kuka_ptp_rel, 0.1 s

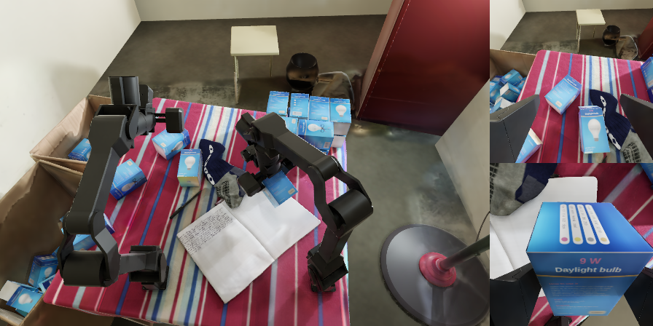R joints 33 94 77 -75 8 -2, 247 -98 116, 3 -14 -99, 57 -81 13, 65. L joints -1 71 74 -44 1 1, 356 223 277, 76 -3 -65, -3 -100 0, 86. Camera -195 -42 857, 57 3 -82, 1 -100 -3

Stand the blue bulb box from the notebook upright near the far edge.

R: PTP_REL {A1 0.60, A2 -1.97, A3 -1.10, A4 2.72, A5 1.19, A6 1.29}
R: GRIP(62.2)
